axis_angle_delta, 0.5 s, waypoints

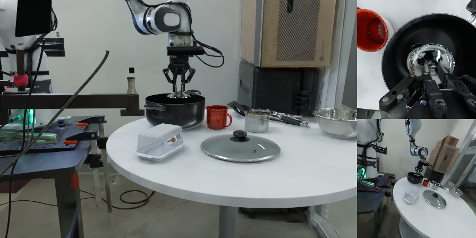R 502 160 141, -1 -1 -100, -100 -3 1, 18. Camera 341 -1095 346, 12 96 -25, 99 -13 0

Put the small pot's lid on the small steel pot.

position: 1.1 2.3 -1.0; rotation: 0.97 -0.23 -0.12 1.0; gripper: 0.0
